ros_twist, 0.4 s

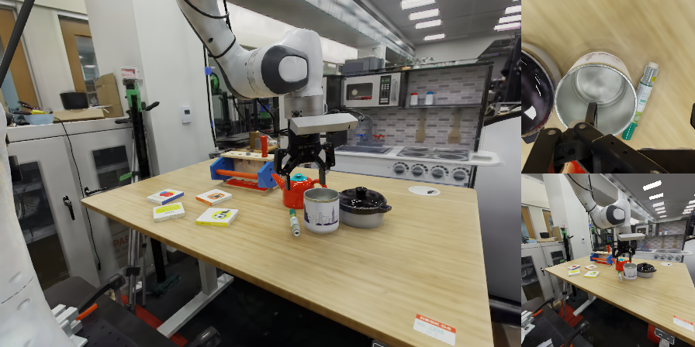R 548 -152 121, -2 -2 -100, -75 66 0, 88. Camera -20 -415 348, 79 55 -29, 55 -83 -6

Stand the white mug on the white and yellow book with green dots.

twist: {linear: {x: 0.000, y: 0.000, z: 0.001}, angular: {x: 0.00, y: 0.00, z: 0.00}}
gripper: {position: 0.088}
